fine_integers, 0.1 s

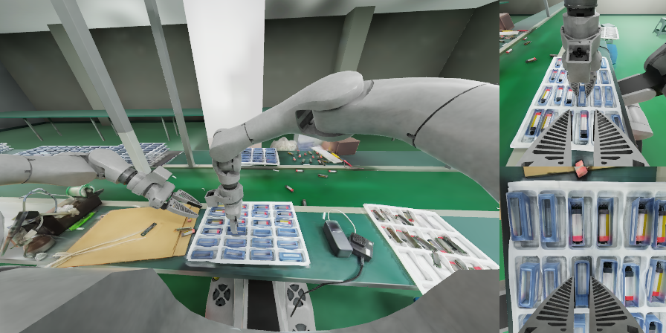R 157 101 35, 0 -1 -100, 100 -4 0, 24. L 154 249 152, 0 -76 -65, -100 0 0, 38. Base. Camera -236 24 577, 86 2 -50, 1 -100 -2
15665,10141,3475,22545,21709,-106,2410,15384,24852,15190,17014,-17084,7935,3849,0,0,0

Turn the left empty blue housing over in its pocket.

15644,10128,3463,22549,21705,-104,3941,15400,24846,15215,17009,-17098,7933,3997,-14,-8,-5
